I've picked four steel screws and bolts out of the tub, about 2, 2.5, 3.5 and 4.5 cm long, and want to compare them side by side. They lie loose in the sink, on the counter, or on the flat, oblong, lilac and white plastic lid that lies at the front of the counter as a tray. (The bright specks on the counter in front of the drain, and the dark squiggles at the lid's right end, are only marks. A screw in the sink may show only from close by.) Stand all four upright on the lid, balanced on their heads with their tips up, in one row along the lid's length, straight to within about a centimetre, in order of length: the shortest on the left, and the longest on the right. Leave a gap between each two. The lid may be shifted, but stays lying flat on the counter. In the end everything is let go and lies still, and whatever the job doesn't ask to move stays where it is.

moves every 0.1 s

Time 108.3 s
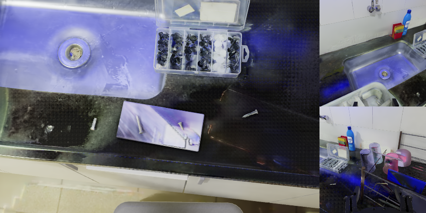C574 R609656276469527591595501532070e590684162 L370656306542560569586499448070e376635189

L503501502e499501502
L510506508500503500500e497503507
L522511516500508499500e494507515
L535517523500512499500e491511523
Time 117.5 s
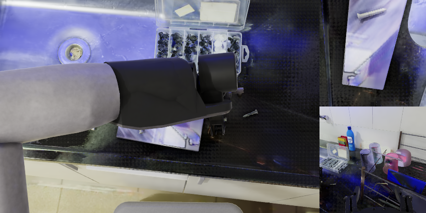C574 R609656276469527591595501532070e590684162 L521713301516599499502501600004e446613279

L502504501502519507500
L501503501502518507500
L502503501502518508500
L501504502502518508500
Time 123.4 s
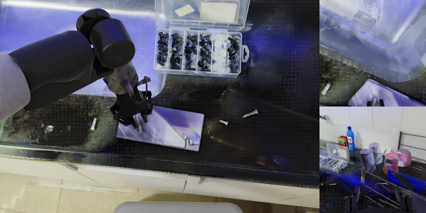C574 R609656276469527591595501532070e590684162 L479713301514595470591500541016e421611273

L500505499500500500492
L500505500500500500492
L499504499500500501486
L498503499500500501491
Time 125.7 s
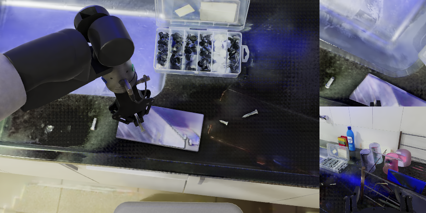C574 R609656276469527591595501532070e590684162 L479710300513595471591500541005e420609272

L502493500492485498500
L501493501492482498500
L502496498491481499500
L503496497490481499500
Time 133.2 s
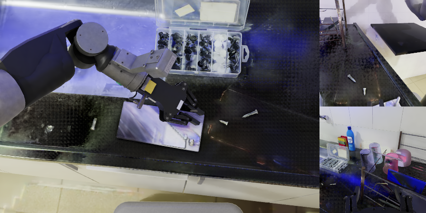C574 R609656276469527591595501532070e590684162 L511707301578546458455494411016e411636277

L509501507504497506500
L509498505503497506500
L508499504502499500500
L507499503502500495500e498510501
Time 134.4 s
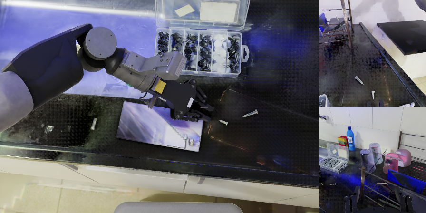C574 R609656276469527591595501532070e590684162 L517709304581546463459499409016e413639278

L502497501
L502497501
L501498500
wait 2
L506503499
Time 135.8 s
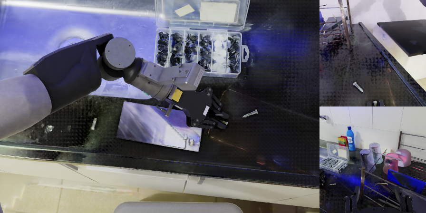C574 R609656276469527591595501532070e590684162 L525714301582545464459500409015e418643280

L500504500500499500492
L499503499500500501487
L498503500500500501492
L499502500
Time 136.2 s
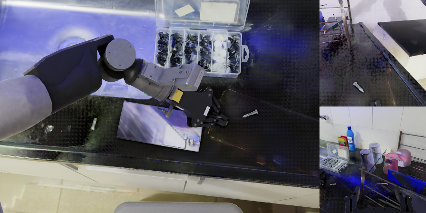C574 R609656276469527591595501532070e590684162 L525715301582545464459500409003e418643280

L499502500
L499502500
L499499500
L499496500
L499489499
L500483499
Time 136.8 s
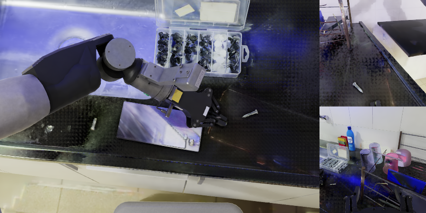C574 R609656276469527591595501532070e590684162 L525714300581546464459500409003e417642280

L501486500
L502492501
L501496501
L501497501
L501497501
L501496501
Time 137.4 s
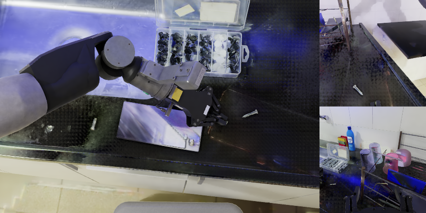C574 R609656276469527591595501532070e590684162 L525711300581546464459500409003e416640280

L501497501
hold
hold
hold
L497496500508502499509
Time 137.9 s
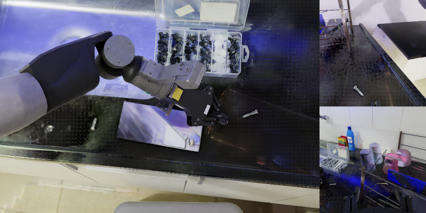C574 R609656276469527591595501532070e590684162 L525710300581546464459502409003e416639280

L494492500515505499500
L489492498518507499500
L484494498518507500500
L479496498517507500500
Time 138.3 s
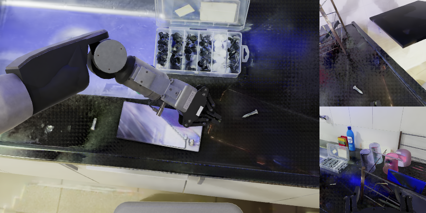C574 R609656276469527591595501532070e590684162 L520707300579553469450525417004e412634277

L477497498518508500500
L476499497518508500500
L476499497517508499500
L476500497516509499500e480500486
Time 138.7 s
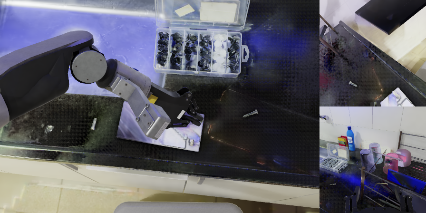C574 R609656276469527591595501532070e590684162 L510707300576560474441546433004e405630272

L477501497516509500500e480502486
L480499498516509499500
L481500497516509499500
L481499498516509500500
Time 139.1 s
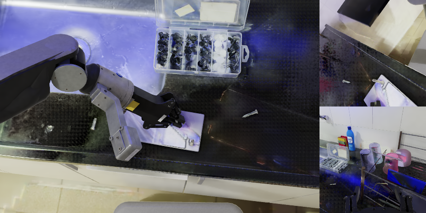C574 R609656276469527591595501532070e590684162 L502708299573565478434558452004e398631268

L482499497516510500500
L483498497516511500500
L483499497516511500500
L484499498516511500500
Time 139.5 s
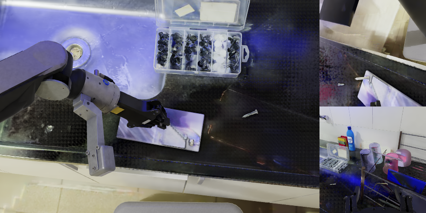C574 R609656276469527591595501532070e590684162 L493709299569571484428567482004e392631262

L484499497515511500500
L485499497515511500500
L486499497515511500500
L487500496514511501500
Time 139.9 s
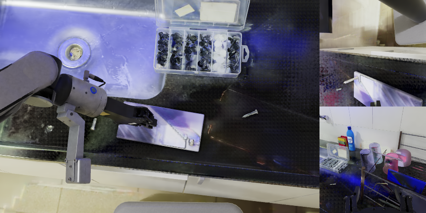C574 R609656276469527591595501532070e590684162 L486709298566574490426567510004e387633256

L487500496514511501500
L488500496515512501500
L488501496514512501500
L489501495514512501500
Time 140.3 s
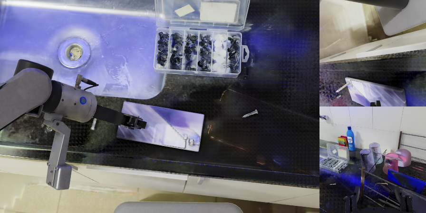C574 R609656276469527591595501532070e590684162 L481709298563578496429560537004e383635251

L489501496514512501500
L490501496513512502500
L491501496513512502500
L492501495514513502500
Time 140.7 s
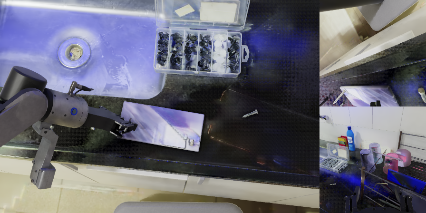C574 R609656276469527591595501532070e590684162 L476710298560580501436547561004e380637246

L492501496514513502500
L493501496514513502500e496496490
L493501497513512503500e496495490
L493502497513512503500
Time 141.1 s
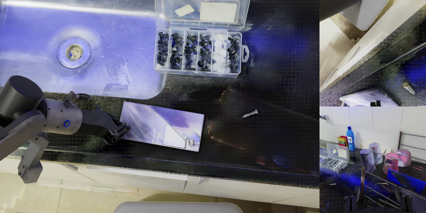C574 R609656276469527591595501532070e590684162 L473710297558581507446532578004e378636243

L494502497514513503500
L495503496514513503500
L496502496513513503500
L498502496507507502500
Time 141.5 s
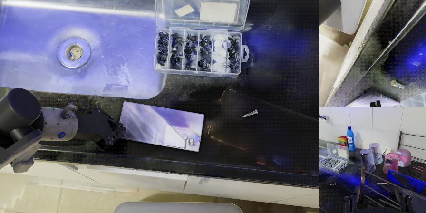C574 R609656276469527591595501532070e590684162 L470711297556582513462511592004e376637238

L499503497507507502500
L498505498511510503500
L499504497507508502500
L500504496501503500500
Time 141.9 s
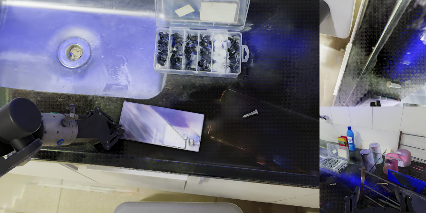C574 R609656276469527591595501532070e590684162 L470712297556581517471500596004e376637236

L500504498
L500504498
L500503498
L500502498
L500502498
L500502498
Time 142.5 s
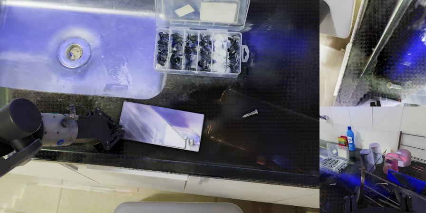C574 R609656276469527591595501532070e590684162 L470713297556581517472500596004e376637236

L500502499
hold
hold
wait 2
L500499500500500500514
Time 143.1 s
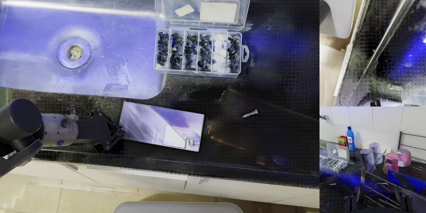C574 R609656276469527591595501532070e590684162 L470713297556581516472500596005e376637236

L500498500500500500508
L499496499500500500510
L497495499500500501505
L493490499
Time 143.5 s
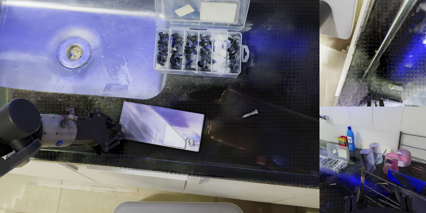C574 R609656276469527591595501532070e590684162 L469712296555582515472501596016e376637236

L490486499
L501481502
L514479504
L527482506501500499500
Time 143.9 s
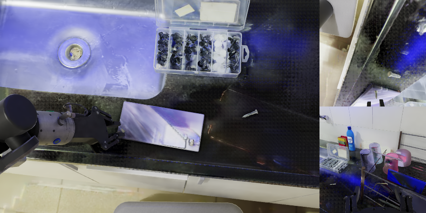C574 R609656276469527591595501532070e590684162 L471706296556582516471501596017e376636237

L533487508499500499500
L533491507
L533494507497500499500
L535495506496499498500
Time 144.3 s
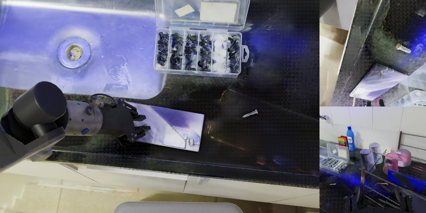C574 R609656276469527591595501532070e590684162 L485702298557581513470506595017e382632249

L530497506496499499500
L531497505496500499500
L534498506495499499500
L528498505496499499500
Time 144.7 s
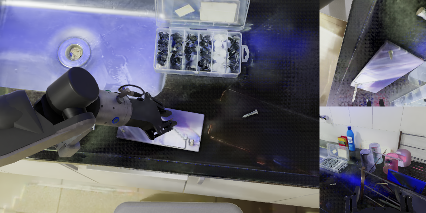C574 R609656276469527591595501532070e590684162 L497701300559581509469513594017e391630260

L528499505496499499500e522493523
L532499505495499499500e527492525
L523500504497500500500
L523500505496499501500
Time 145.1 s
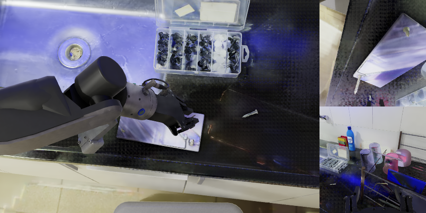C574 R609656276469527591595501532070e590684162 L508702301559581504467519592017e400628268

L529500505494498501500
L533501504497499503500
L531502505499499505500
L529502503501500506500
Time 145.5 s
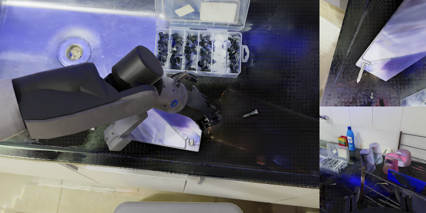C574 R609656276469527591595501532070e590684162 L520703302555584502464521591017e412627276

L527502503503501507500
L524502502504502507500
L521501503505502505500
L513500502504501503500e519489503
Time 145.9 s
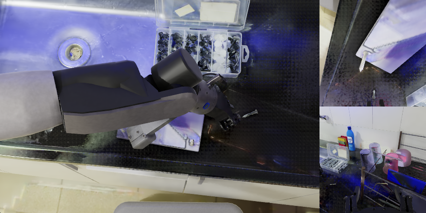C574 R609656276469527591595501532070e590684162 L528704303548588505464514592017e424625280

L510501502503501503500e518488502
L509502504504500504500
L509502502504500504500
L507502501503501504500
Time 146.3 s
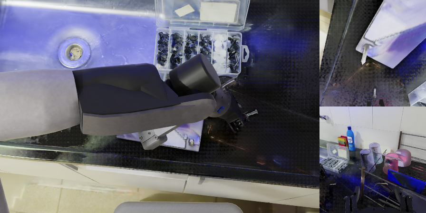C574 R609656276469527591595501532070e590684162 L532705303544590509464508593017e430622281

L506502502503501503500
L505502502503501503500
L504501501503501503500
L503502501503501503500
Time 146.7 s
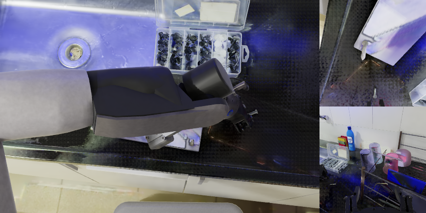C574 R609656276469527591595501532070e590684162 L534707304540591512465503594017e434621281

L502503501503500503500
L501503501502500502500
hold
Le503494499
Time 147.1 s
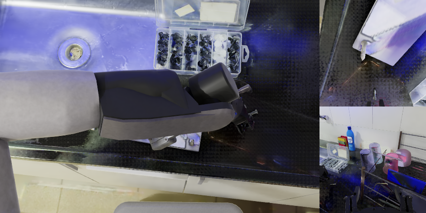C574 R609656276469527591595501532070e590684162 L535708304538591514465501594017e436621281

Le503494499
hold
hold
hold
L503504501
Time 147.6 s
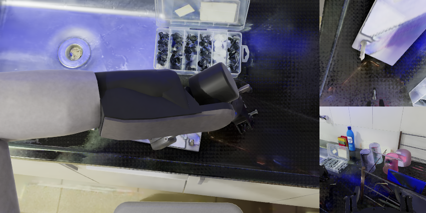C574 R609656276469527591595501532070e590684162 L535708304538591514465500594017e437620281

L505509502
L506515502
L506518501
L506516500
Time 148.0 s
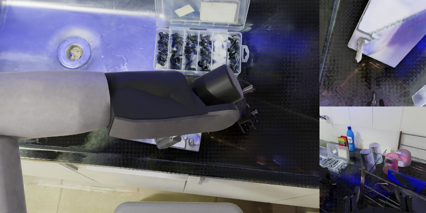C574 R609656276469527591595501532070e590684162 L537712305538591515465500594017e440622282

L505514500
L503510500
L501508499
L500506499500500500492e499511503
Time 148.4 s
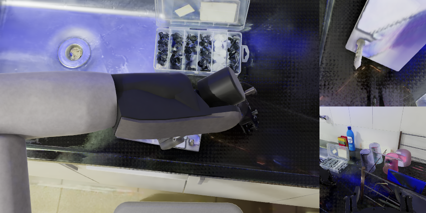C574 R609656276469527591595501532070e590684162 L538716306538591515465499594016e441625283

L500505499500500500492e498512503
L500503498499500500486
L500502498499500500491
hold
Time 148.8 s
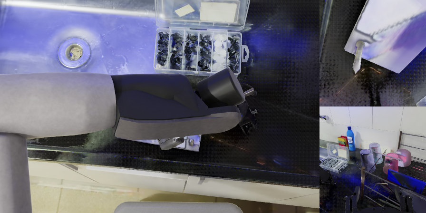C574 R609656276469527591595501532070e590684162 L538716306538591515465499594004e441627283

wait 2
L500498499
L500495499
L500489500
L500483501
L500486502
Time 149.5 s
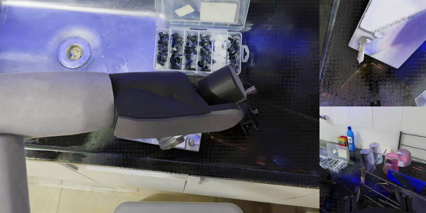C574 R609656276469527591595501532070e590684162 L538713305538591514465500594004e440625283

L500493502
L500498501
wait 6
L498495499494494501509
L497491499487489502500
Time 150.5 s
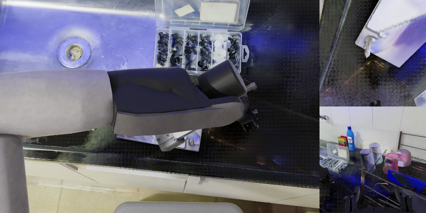C574 R609656276469527591595501532070e590684162 L537712304537592511462504592004e440624283

L493488502486487502500
L488489502486486502500
L481492501487486502500
L477495501487486502500
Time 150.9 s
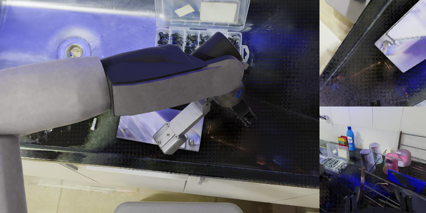C574 R609656276469527591595501532070e590684162 L532707303533594496443524579004e439622282

L475498500486486503500e494487495
L476499500486486503500e496487495
L476500500486486503500
L477501499486486503500
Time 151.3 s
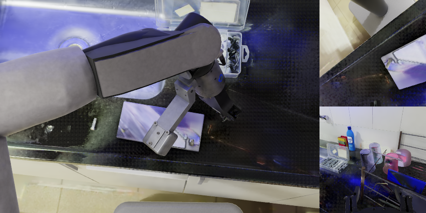C574 R609656276469527591595501532070e590684162 L524705301533593481428537559004e437618280

L478502499486487503500
L478502498486487503500
L479503498486486503500
L479503498486486503500
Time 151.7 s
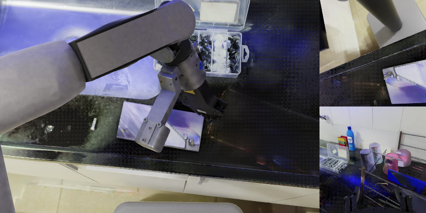C574 R609656276469527591595501532070e590684162 L517705299535588468418545535004e435616280

L480503497486486502500
L480503497486486502500e488507501
L481504497485487503500e487510502
L484504495484487502500
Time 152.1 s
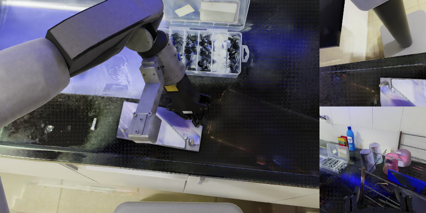C574 R609656276469527591595501532070e590684162 L511705297540581456413548508004e432617279

L484506495485486502500
L483506496485486503500e486510500
L484504496485487503500e482514501
L488504494485486501500
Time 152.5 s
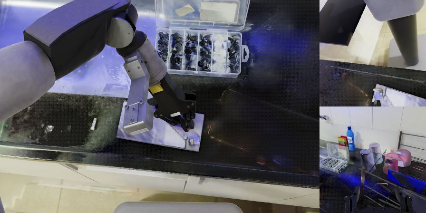C574 R609656276469527591595501532070e590684162 L506705295547571448412544481004e427620280

L488505494485486501500
L486506494484487502500
L487506494484487502500e475522498
L489506495484486502500e470526496
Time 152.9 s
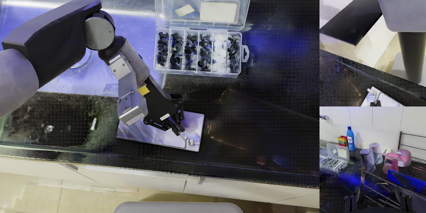C574 R609656276469527591595501532070e590684162 L501706294556561444418535455004e421625279

L493503494484485499500
L493504494484486500500
L492505494484487501500
L492506494484487501500e476522491
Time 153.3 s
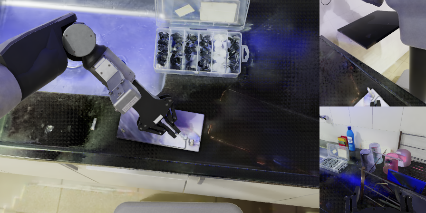C574 R609656276469527591595501532070e590684162 L499707292567549445429522433004e413631277

L493506494484486501500e474524489
L495504495484486499500
L498503496490492500500
L498506497490492501500
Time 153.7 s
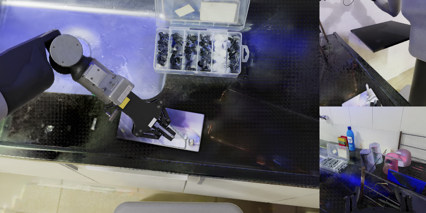C574 R609656276469527591595501532070e590684162 L497708291575541448440510421004e406637274

L499506497487489500500e485516491
L497507496491492500500e486516491
L499505497496497500500
L500504499
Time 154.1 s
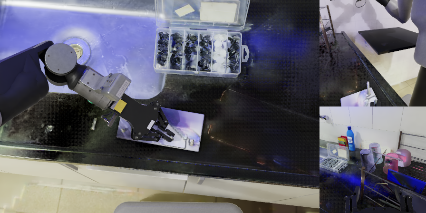C574 R609656276469527591595501532070e590684162 L497709291580535452448501415004e402641272

L500504499
L500502498
L500501498
L500501498
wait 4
L500500500500500500514
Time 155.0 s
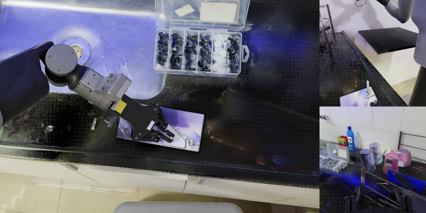C574 R609656276469527591595501532070e590684162 L497710291580535451448500415004e402641272

L500500500500500500513
L499498501500500500509
L497496502
L494492505
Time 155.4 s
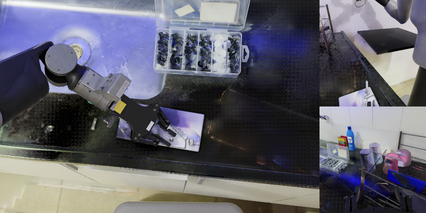C574 R609656276469527591595501532070e590684162 L496709290579535450447499415016e401641271

L491487507e492499494
L486486510507504503500e494493495
L483487511512508505500
L480488513515510506500
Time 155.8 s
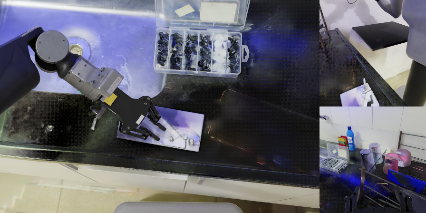C574 R609656276469527591595501532070e590684162 L490705293573544448441504420016e400638270

L477490513515511506500
L476493512514511506500
L476495512514511506500
L477497510514512506500
